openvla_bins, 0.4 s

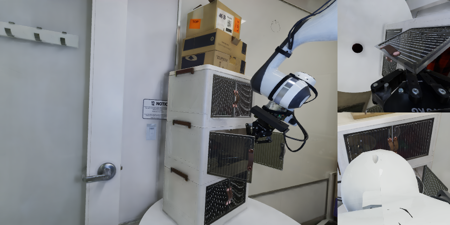R 357 146 733, -41 82 40, -58 -57 58, 0. Camera 628, 5 -100 -4

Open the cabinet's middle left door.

112 128 102 124 141 125 0
